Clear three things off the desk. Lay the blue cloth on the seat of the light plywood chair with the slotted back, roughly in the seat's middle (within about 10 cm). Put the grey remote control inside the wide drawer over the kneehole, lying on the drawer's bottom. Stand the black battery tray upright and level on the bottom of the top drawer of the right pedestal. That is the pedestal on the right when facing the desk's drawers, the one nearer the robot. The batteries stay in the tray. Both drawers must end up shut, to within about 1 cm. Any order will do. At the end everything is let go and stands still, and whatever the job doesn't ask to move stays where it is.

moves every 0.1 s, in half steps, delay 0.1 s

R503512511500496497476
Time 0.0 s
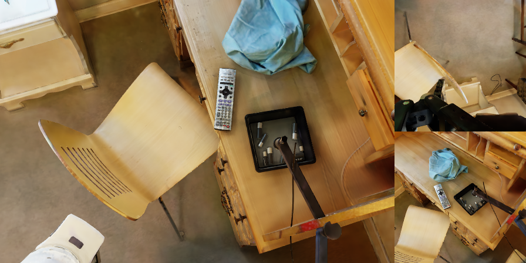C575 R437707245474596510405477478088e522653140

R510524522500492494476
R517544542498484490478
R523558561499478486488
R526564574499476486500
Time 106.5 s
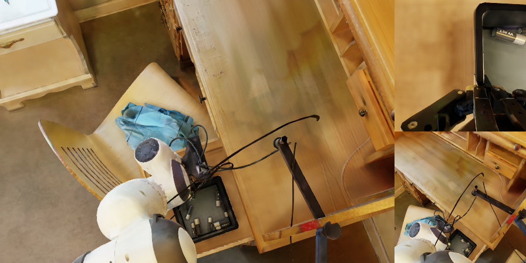C575 R499846296533593486530476408004e474687242

R490530505506504508496
R489530503505504507496
R489530503503504508496
R489526503503506508496
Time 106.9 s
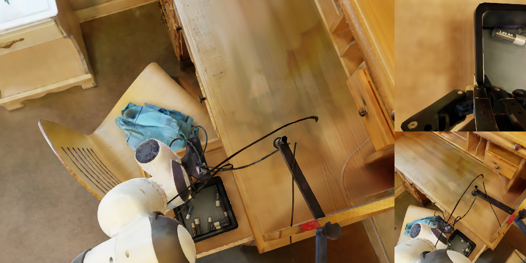C575 R499849296533593486530476408004e474689243

R492520503505506510496
R492514503506506508496
R490510502506504508496
R489510501505504507496
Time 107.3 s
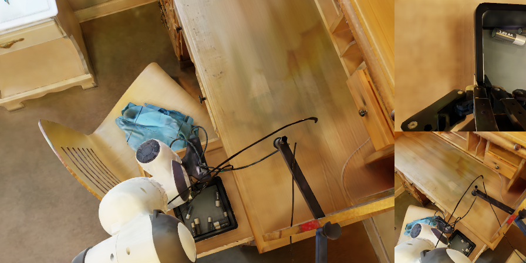C575 R499850296533594486530476408004e474691244

R489508501503504508496
R493508499503504508496
R497506497503502505496
R498504496
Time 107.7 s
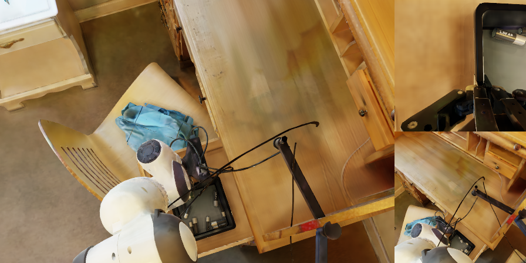C575 R498851297530594487528478407004e475691244

R498504496
R498504496
R498504496
R498502496500498503533
R498500496500498503533
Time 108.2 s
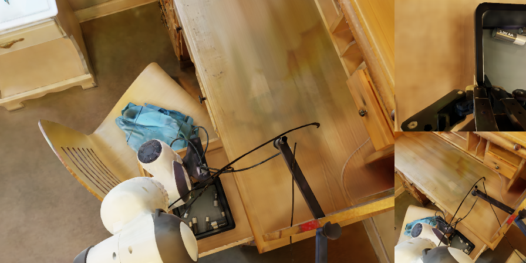C575 R498851297530594487528478406005e475691244

R498498496500498503531
R500494494500498503522
R498486496499498501514
R497478497499498501505
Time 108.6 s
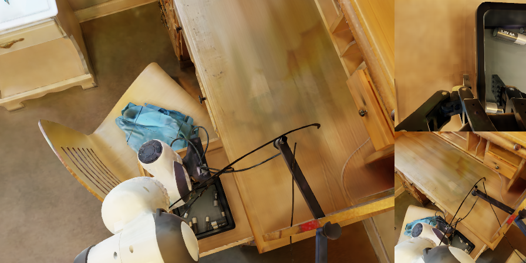C575 R498851297530595488528479406036e475690244

R493450499
R489422501501498501500
R487384488503498500500
R487354472505498497500
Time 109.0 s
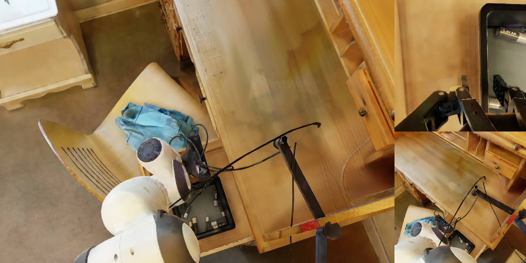C575 R496846300528596490528482406036e476686241

R485342441507498495464
R479342415508498494464
R485382417505498494466
R482412406504500496476
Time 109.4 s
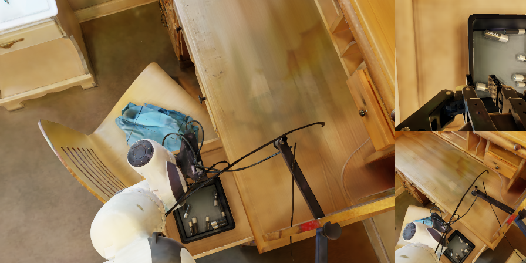C575 R493829297529596496529487405020e476673232

R483434402507500495485
R483444399508500494494
R487456421508500497500
R478462419508500499500
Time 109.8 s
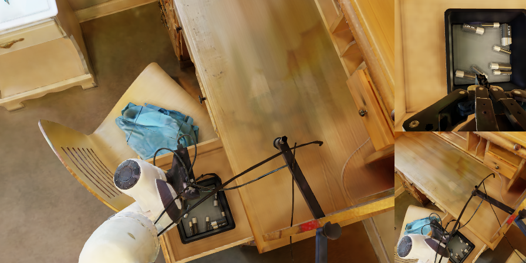C575 R489820284531595499529490405000e475663220

R474468418510500498500
R471468410511498499500
R474474424508498499500
R470480420508498499500
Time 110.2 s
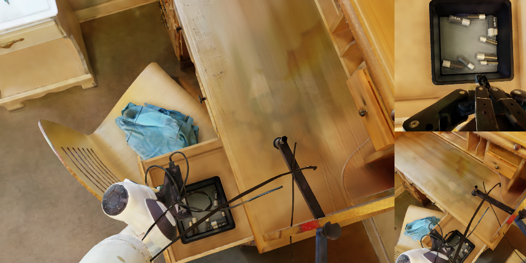C575 R485818274532594504529494404000e474659212

R468484418510500501500
R464486412511500499500
R470488425508500499500
R467490423508500499500
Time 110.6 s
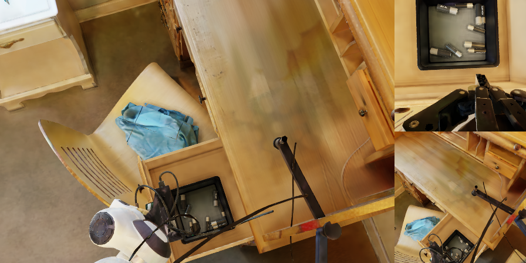C575 R479817263533594508529498404000e471656204

R466492424510500501500
R462492416510500501500
R470492431507500501500
R469508432507500501500
